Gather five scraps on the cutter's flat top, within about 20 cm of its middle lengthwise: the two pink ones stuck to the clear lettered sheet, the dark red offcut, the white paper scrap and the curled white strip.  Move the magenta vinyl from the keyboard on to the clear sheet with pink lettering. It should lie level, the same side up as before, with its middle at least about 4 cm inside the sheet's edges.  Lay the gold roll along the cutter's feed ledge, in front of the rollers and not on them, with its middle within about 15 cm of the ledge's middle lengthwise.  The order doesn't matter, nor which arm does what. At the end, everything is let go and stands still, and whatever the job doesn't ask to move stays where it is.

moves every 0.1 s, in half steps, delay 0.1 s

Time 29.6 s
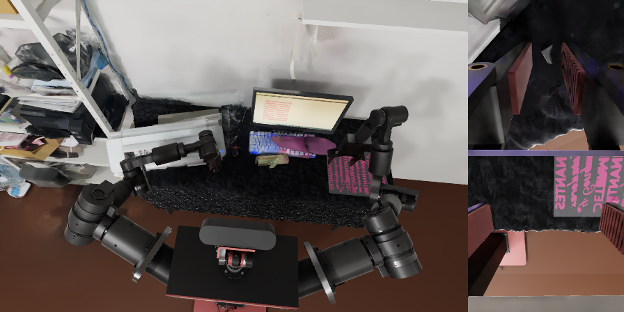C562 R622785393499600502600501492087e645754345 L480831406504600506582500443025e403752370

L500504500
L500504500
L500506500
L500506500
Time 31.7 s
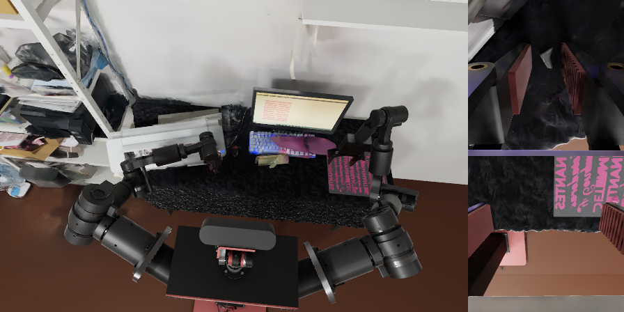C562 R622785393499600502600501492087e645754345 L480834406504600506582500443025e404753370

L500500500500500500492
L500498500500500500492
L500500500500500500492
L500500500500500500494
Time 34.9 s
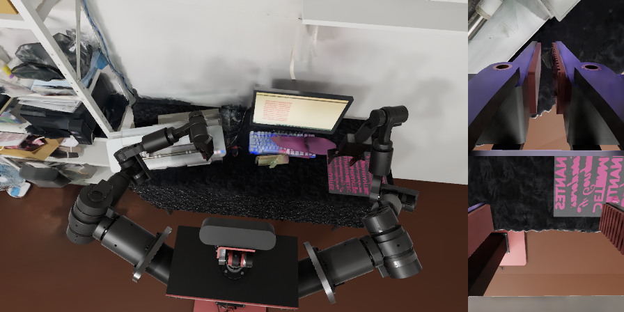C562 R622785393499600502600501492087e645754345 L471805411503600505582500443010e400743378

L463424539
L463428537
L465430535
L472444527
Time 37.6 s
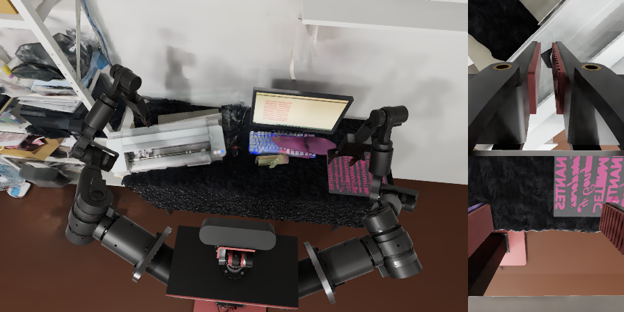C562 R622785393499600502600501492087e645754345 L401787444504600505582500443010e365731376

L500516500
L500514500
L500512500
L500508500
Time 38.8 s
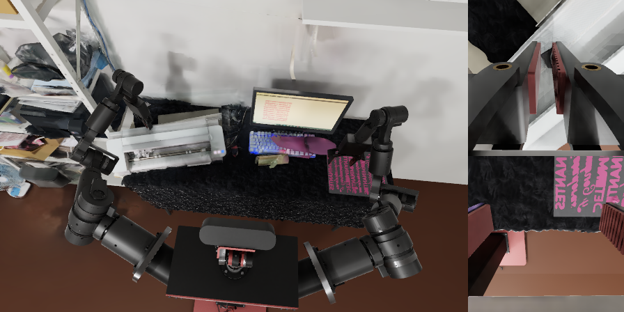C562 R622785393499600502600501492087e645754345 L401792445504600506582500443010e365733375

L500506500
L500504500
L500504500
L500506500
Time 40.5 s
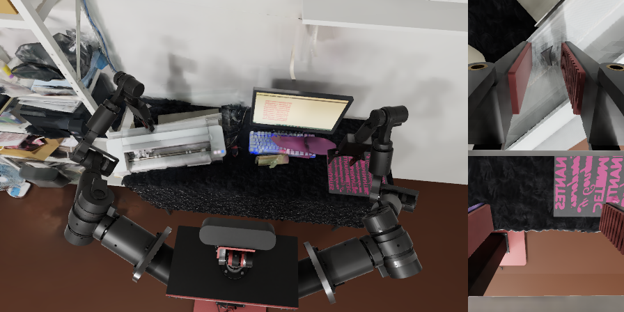C562 R622785393499600502600501492087e645754345 L401795445504600506582500443026e365734374

hold
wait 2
L502478500
L506456497
L519438490
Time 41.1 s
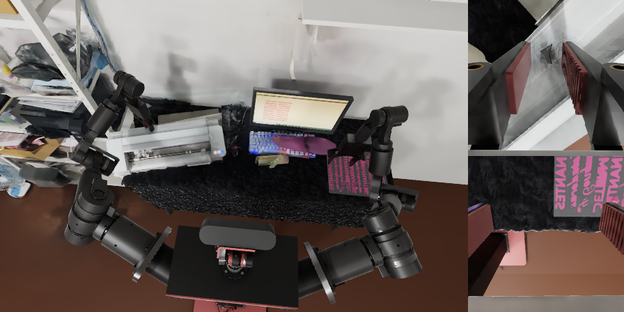C562 R622785393499600502600501492087e645754345 L401793444503600505582500443027e365734375

L533430485
L541428482500502500515
L542430480500502500515
L544430480500500500511
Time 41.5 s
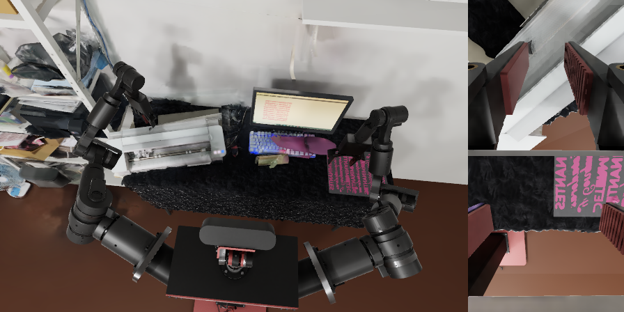C562 R622785393499600502600501492087e645754345 L407779441503600505583500444035e369729379

L544430480
L544430480
L544432480
L537444485
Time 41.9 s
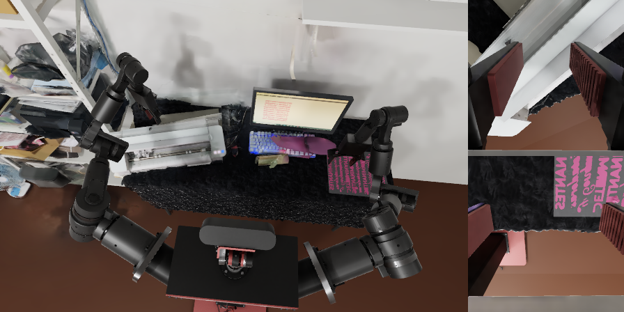C562 R622785393499600502600501492087e645754345 L416764436503600505583500444041e375724384

L529456487
L515476493
L504494500
hold
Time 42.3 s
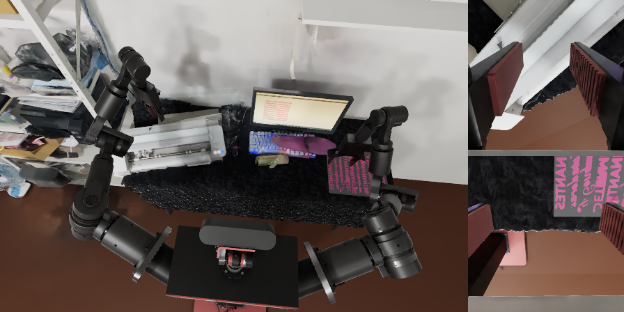C562 R622785393499600502600501492087e645754345 L421757434504600505582500443041e380720386

hold
L506502501e504502500
L524514504500492502500e518506502
L549532510500484504500e539510505
L571546512501480506500e559514507
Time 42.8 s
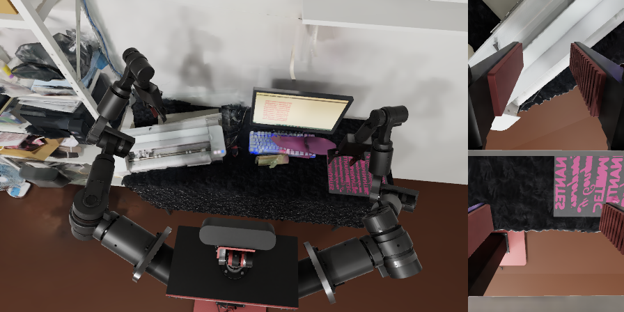C562 R622785393499600502600501492087e645754345 L426760435502600505586501449041e385722387

L591556512501476508500e577518505
L607564511503472510500e593518502
L619568508507470511500e602518497
L627568503513470511500e609518488
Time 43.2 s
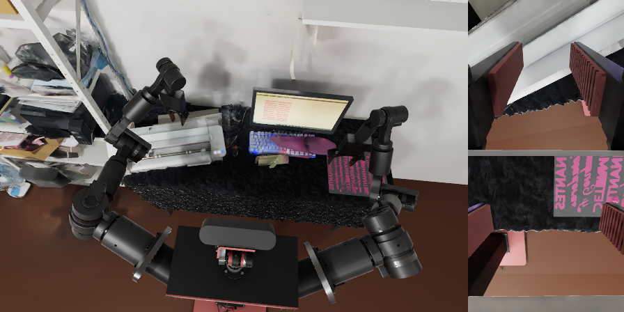C562 R622785393499600502600501492087e645754345 L444772438495600507594507467041e399725387

L632566497519472510500e613518480
L636560492523474510500e616514474
L633550488525476510500e617508466
L629538485529478508500e611506458
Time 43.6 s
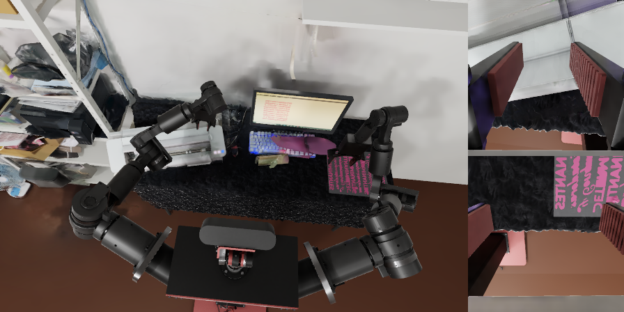C562 R622785393499600502600501492087e645754345 L471785438484597519598517493041e422728383

L625528481530482503500e600506453
L615518480530488499500e586506452
L601510481528492498500e570504456
L585504483524494496500e557502461
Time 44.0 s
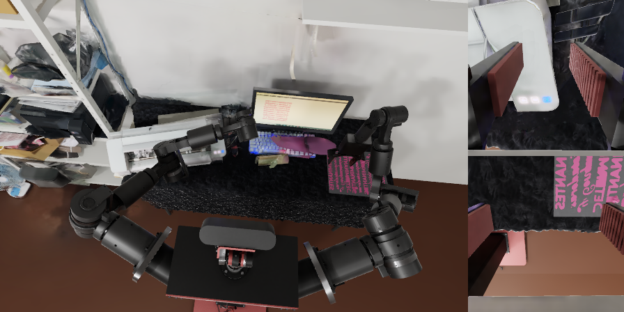C562 R622785393499600502600501492087e645754345 L498790435479589540598517513041e443729374

L563500484518496496500e541502468
L537500489510498499500e525500482
L514500495e509500493
hold
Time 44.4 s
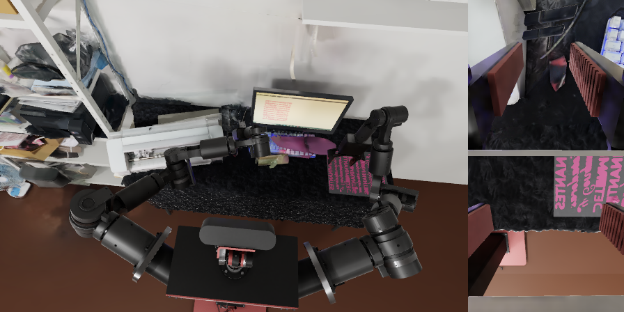C562 R622785393499600502600501492087e645754345 L507790432480586546598514516041e450729369

hold
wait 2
L500512500
L500524500
L500528500
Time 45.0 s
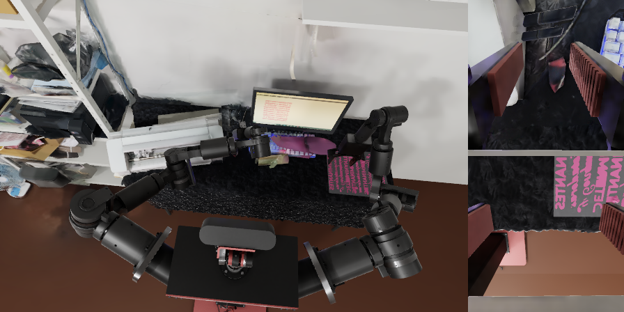C562 R622785393499600502600501492087e645754345 L507791433480586547598514516041e451729368

L500528500e489500507
L500522500e487494511
L496520504
L498526502
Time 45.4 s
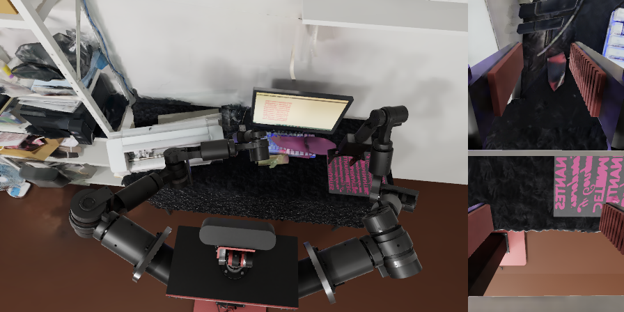C562 R622785393499600502600501492087e645754345 L507797432480586547598514516041e450730369

L500530500
L500530500e490502505
L500528500e489498509
L498526500
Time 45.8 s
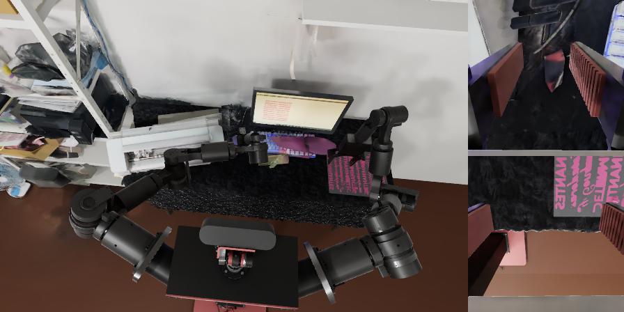C562 R622785393499600502600501492087e645754345 L507803432480586547598514516041e449731368

L498528502502500500500
L500524500
L498524500e494500505
L500528500e495496506
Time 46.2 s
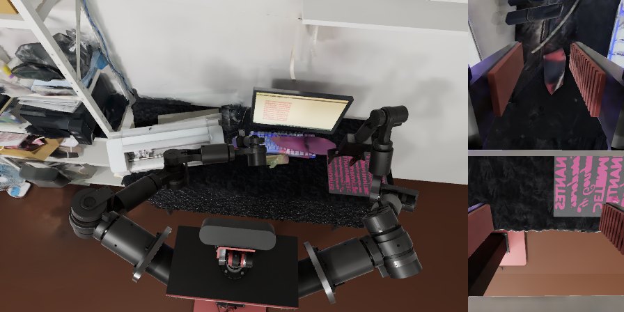C562 R622785393499600502600501492087e645754345 L507808433480586548598514517041e449732368

L500528500
L498524500
L500522500
L500522500
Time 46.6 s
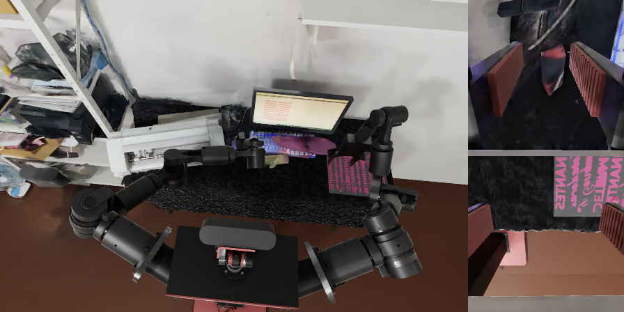C562 R622785393499600502600501492087e645754345 L507813433480585548598514517041e449732368

L500520500e496496504
L500518498e495494508
L498514500
L498512502
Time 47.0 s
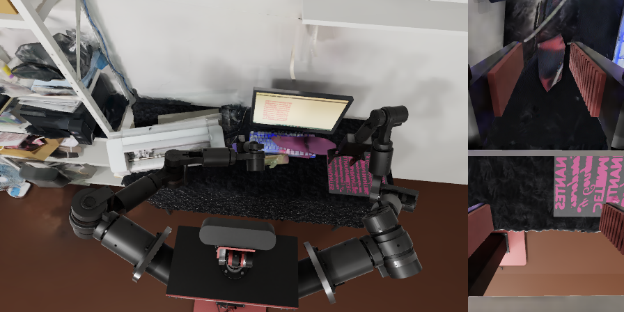C562 R622785393499600502600501492087e645754345 L507818432480586548598514516041e449732368

L500510500
L500508500
L500510500e497492506
L500510500e497490508
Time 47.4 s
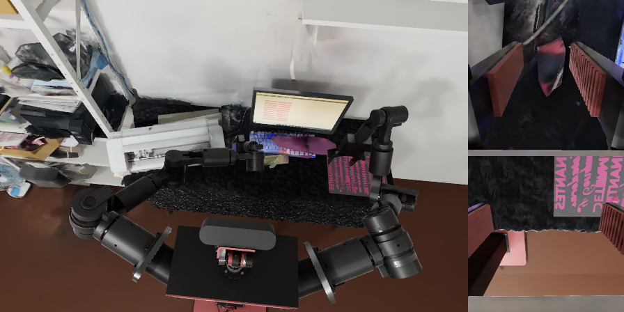C562 R622785393499600502600501492087e645754345 L507821432479586547598514517041e449732367

L500508502
L500506502
L500506500
L500506500
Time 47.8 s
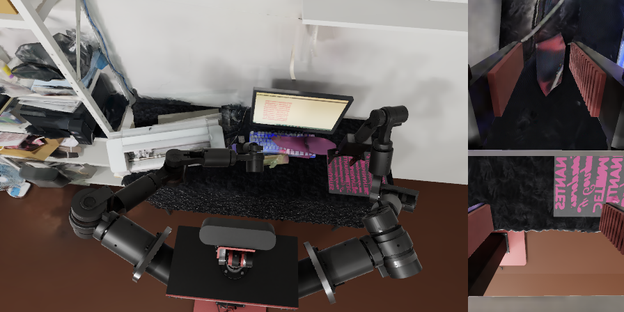C562 R622785393499600502600501492087e645754345 L507821433480585548598514517041e450731368

L500506500e495494508
L500506498e495490508
L500504502
L500504502
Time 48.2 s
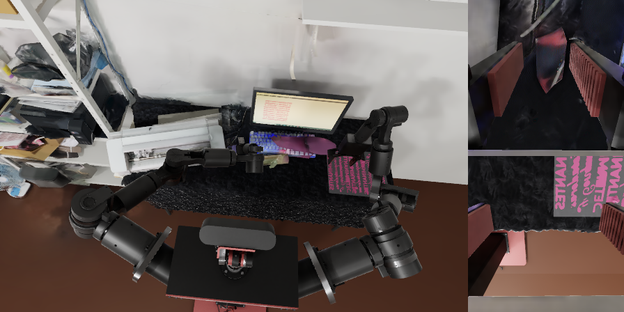C562 R622785393499600502600501492087e645754345 L507823433479586547598514517041e450730368

L500504500
L500506498
L500506500
L500504500e497492508
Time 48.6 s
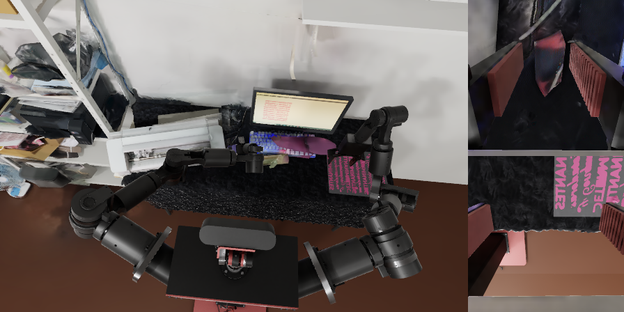C562 R622785393499600502600501492087e645754345 L507823433480585548598514517041e450730368

L500504500e497488510
L500504502
hold
hold
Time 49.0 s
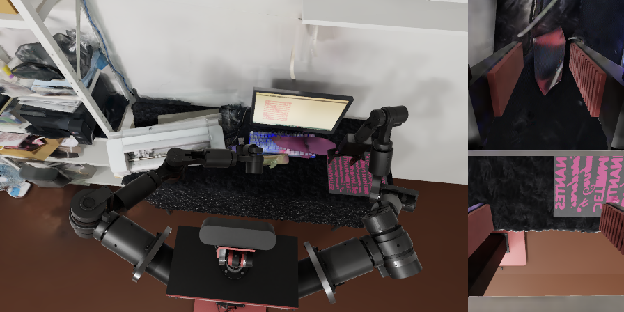C562 R622785393499600502600501492087e645754345 L507825433479585548598514516041e451729368

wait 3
L500504500
L500506502
L500504502
L500504500e495494506
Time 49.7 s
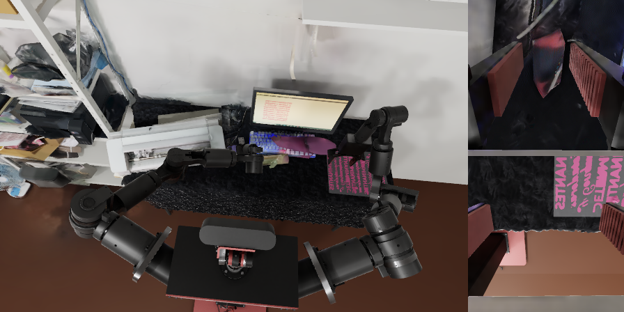C562 R622785393499600502600501492087e645754345 L507825434480585548598514517041e451729368

L500506500e495494508
L500504502500502500500
L500504502e495498506
L498504502
